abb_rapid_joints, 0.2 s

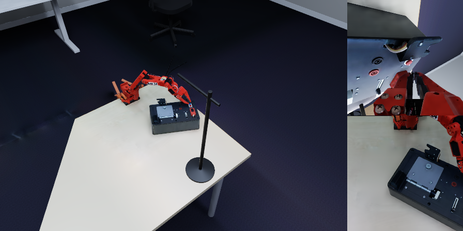R joints -31 35 -40 48 -130, 314 177 105, 62 38 -69, 0 87 49, 0. Camera 1100 -510 1074, -56 42 -71, 61 80 0
MoveAbsJ [-30.5,35.4,-39.8,48.1,-130.1], vmax, fine, tool0;
g_MoveTo 0.0;

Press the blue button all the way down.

MoveAbsJ [-33.2,35.8,-40.9,48.7,-130.0], vmax, fine, tool0;
g_MoveTo 0.2;
